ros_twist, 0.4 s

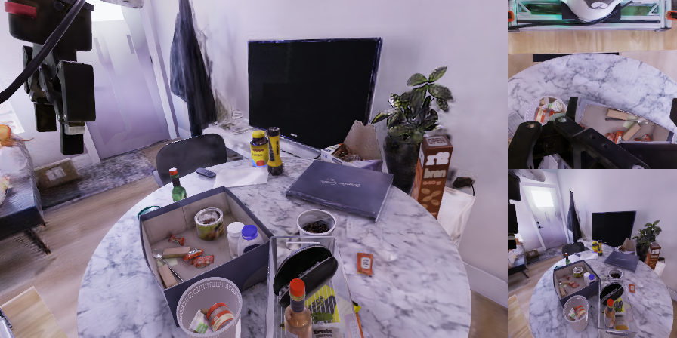R 236 -29 460, -27 14 -95, 5 99 13, 89. Camera 145 -429 568, 67 58 -46, 62 -78 -9

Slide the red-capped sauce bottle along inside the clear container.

twist: {linear: {x: 0.043, y: -0.058, z: -0.038}, angular: {x: -0.03, y: -0.07, z: 0.11}}
gripper: {position: 0.059}
